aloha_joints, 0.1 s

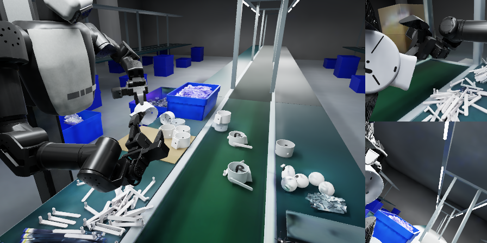R joints -20 -14 6 -82 -37 64 85, 398 -14 286, -6 95 29, 50 28 -82, 92. L joints 42 69 4 -140 -52 -10 -3, 309 80 271, 50 -81 -31, -10 30 -95, 82. Camera 730 -727 607, -27 88 -39, 96 29 -1
[0.739, 1.208, 0.076, -2.440, -0.900, -0.182, -0.044, 0.89, -0.347, -0.237, 0.107, -1.433, -0.654, 1.119, 1.487, 1.00]

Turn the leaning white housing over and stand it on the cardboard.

[0.739, 1.208, 0.076, -2.440, -0.900, -0.182, -0.044, 0.44, -0.418, -0.243, 0.250, -1.296, -0.800, 1.174, 1.486, 1.00]
